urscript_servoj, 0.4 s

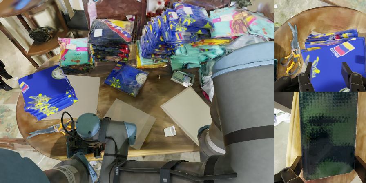R joints -11 -108 -125 -31 92 -19, 217 148 8, -1 9 -100, 99 13 0, 83. L joints -54 -82 -107 -82 90 -71, 422 446 271, -1 -1 -100, 96 29 -1, 50. Camera 77 -3 766, 48 -8 -87, -9 -100 4
servoj([-0.1902, -1.8908, -2.1897, -0.5437, 1.6008, -0.3386]) # right
rq_move(13) # right
servoj([-0.9357, -1.4243, -1.8687, -1.4278, 1.5710, -1.2443]) # left
rq_move(110) # left

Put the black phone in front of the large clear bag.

servoj([-0.1902, -1.8924, -2.1904, -0.5412, 1.6008, -0.3386]) # right
rq_move(0) # right
